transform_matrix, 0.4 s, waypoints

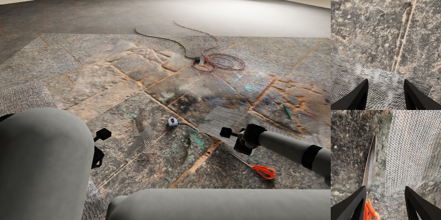R 478 -312 83, 26 -20 -94, 82 -47 32, 49. L 371 335 132, 7 -5 -100, -54 -84 0, 45. Base. Camera 62 62 755, 70 -1 -72, 0 -100 2
right matrix: 0.508 0.822 0.258 0.478 0.860 -0.468 -0.202 -0.312 -0.045 0.325 -0.945 0.083; gripper: 0.049
left matrix: 0.842 -0.535 0.073 0.371 -0.533 -0.845 -0.049 0.335 0.088 0.002 -0.996 0.132; gripper: 0.045
base: 0.000 0.000 0.000

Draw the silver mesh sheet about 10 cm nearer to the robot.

right matrix: 0.542 0.693 0.475 0.535 0.840 -0.445 -0.309 -0.245 -0.003 0.567 -0.824 0.081; gripper: 0.050
left matrix: 0.841 -0.536 0.073 0.371 -0.533 -0.844 -0.050 0.335 0.089 0.002 -0.996 0.132; gripper: 0.046
